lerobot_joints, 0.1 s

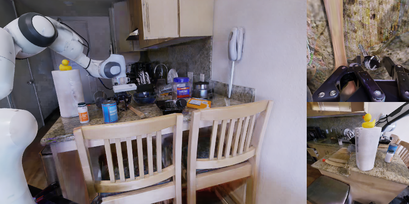R joints 28 29 -30 -98 22 125 -61, 672 45 11, 4 5 -100, -76 65 0, 50. Camera -165 -552 330, 88 39 -27, 39 -92 -6
{"j1.pos": 28.5, "j2.pos": 28.5, "j3.pos": -29.7, "j4.pos": -98.5, "j5.pos": 21.8, "j6.pos": 124.8, "j7.pos": -60.6, "grip.pos": 57}

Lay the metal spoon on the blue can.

{"j1.pos": 28.4, "j2.pos": 29.0, "j3.pos": -29.7, "j4.pos": -97.6, "j5.pos": 22.0, "j6.pos": 124.4, "j7.pos": -60.6, "grip.pos": 57}
